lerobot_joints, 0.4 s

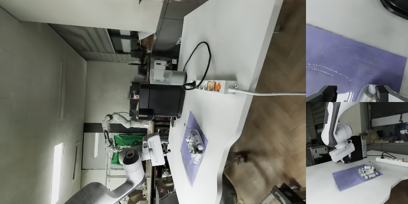R joints 31 51 -21 -86 1 133 47, 694 134 118, 4 -26 -96, 24 -93 27, 46. Camera 44 -495 315, 88 46 -11, -8 -9 -99
{"j1.pos": 30.7, "j2.pos": 51.5, "j3.pos": -21.0, "j4.pos": -85.5, "j5.pos": 1.4, "j6.pos": 132.9, "j7.pos": 46.6, "grip.pos": 59}

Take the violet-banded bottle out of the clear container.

{"j1.pos": 21.9, "j2.pos": 40.1, "j3.pos": -14.8, "j4.pos": -103.5, "j5.pos": 2.7, "j6.pos": 143.1, "j7.pos": 27.1, "grip.pos": 55}
